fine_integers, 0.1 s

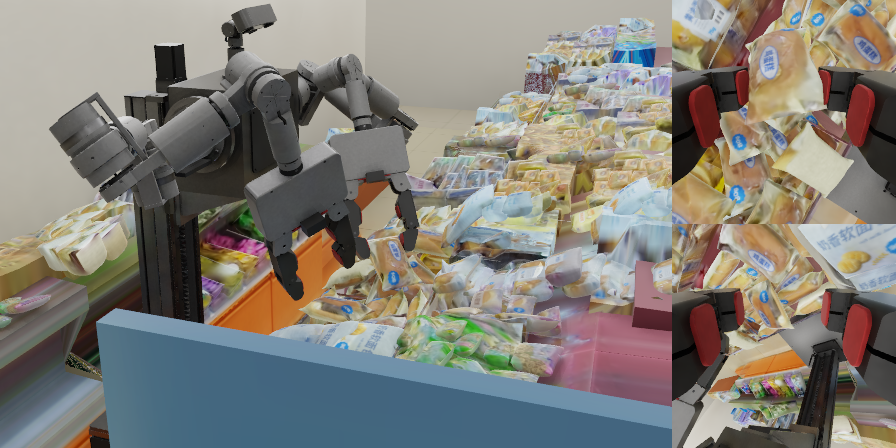R 327 -321 244, -1 46 -89, -63 -69 -36, 106. L 378 -19 185, 31 -36 -88, -88 -45 -13, 76. Camera 853 -1681 880, -32 88 -34, 94 34 0
32661,-32089,24390,-25273,8891,2306,10574,37755,-1882,18472,24637,-15568,7125,7618

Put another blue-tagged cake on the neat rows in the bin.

32647,-32082,24378,-25261,8916,2302,10528,38976,-5167,17666,22212,-17904,7330,7549
